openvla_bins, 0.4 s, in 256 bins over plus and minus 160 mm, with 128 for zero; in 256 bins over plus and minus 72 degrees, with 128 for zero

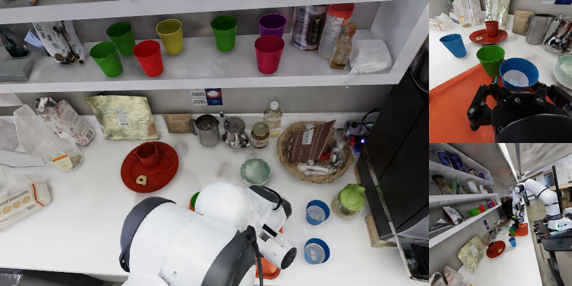R 38 243 1031, -50 -22 84, 76 -57 30, 82. Camera 1029, -11 -56 -82

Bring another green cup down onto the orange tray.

128 127 128 128 128 128 236
